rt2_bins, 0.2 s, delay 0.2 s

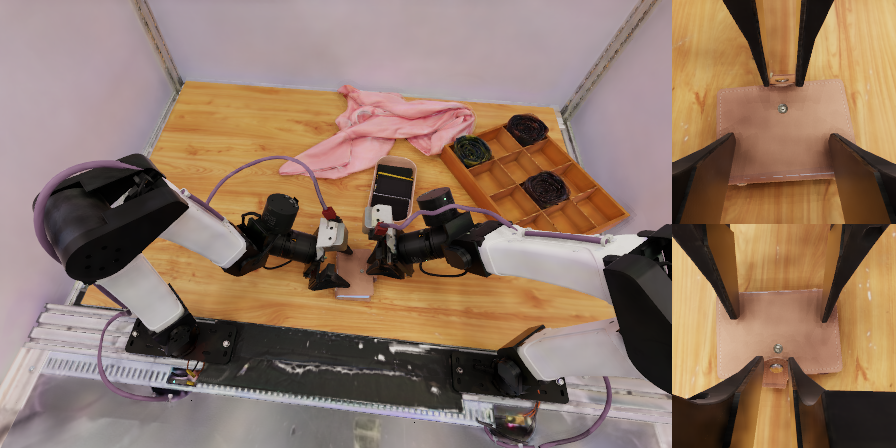R 175 -42 59, -5 84 -54, 100 5 -2, 20. L 175 5 43, 1 -93 -36, -100 -1 0, 70. Camera -116 -3 714, 50 5 -86, 11 -99 0

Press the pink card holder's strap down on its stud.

0 128 127 124 128 128 128 255 128 128 128 127 128 128 53
